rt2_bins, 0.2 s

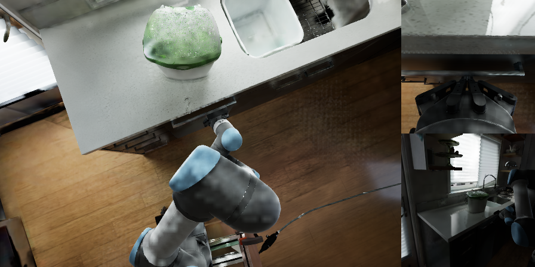R 562 -240 -97, 56 7 -82, 14 -99 0, 1. Camera 360 -129 919, 12 -3 -99, -25 -97 0

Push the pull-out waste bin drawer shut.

0 128 128 127 128 128 128 255
